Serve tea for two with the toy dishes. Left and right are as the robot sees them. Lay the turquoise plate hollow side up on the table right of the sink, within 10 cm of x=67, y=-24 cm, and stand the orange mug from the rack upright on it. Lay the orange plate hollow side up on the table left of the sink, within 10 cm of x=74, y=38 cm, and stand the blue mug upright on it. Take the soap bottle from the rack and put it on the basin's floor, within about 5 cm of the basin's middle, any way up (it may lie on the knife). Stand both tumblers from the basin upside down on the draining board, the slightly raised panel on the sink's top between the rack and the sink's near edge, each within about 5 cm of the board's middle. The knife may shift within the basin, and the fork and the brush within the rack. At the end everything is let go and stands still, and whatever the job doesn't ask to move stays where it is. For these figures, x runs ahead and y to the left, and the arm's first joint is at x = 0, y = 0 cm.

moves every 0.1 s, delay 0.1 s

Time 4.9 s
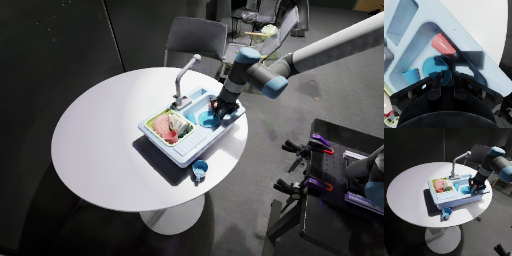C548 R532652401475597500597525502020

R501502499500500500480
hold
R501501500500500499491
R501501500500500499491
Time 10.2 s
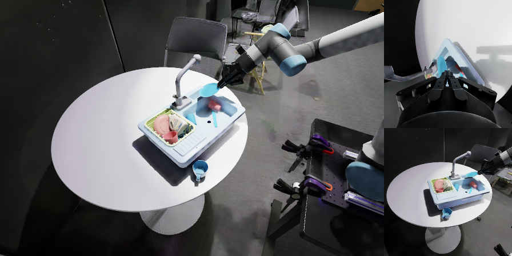C548 R533626423430571488571570499002

R562526606505504516498
R553522588504503514498
R551520577504504512498
R535514550503503508498
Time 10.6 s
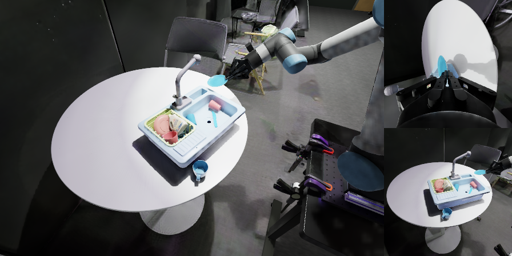C548 R547632449421561492561579500002

R522509531502502505498
R512506517501501503498
R506503509
R502502505
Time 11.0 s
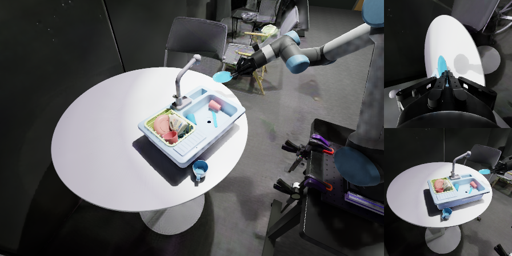C548 R554634458418557495557582501002

R501502503
R500501502
hold
hold
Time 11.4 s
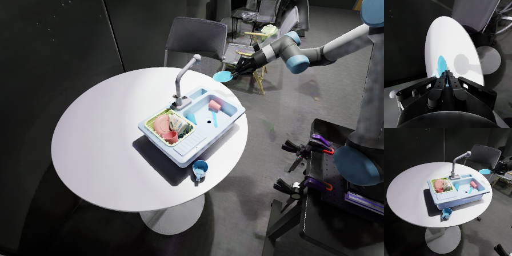C548 R554635459418556495556583501002

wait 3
R500506499
R500512499
R500518499
R500522499
R500524499
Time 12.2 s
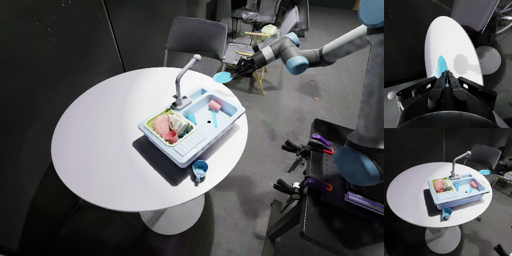C548 R554637460418556495556583501002

R500525499
R500526499
R500524499
R500524498
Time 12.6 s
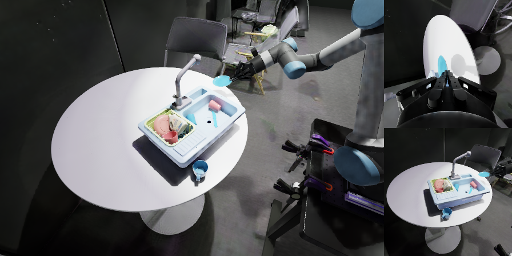C548 R554642460418556495556583501002

R500524498
R500524498
R500525498500499499498
R500526498
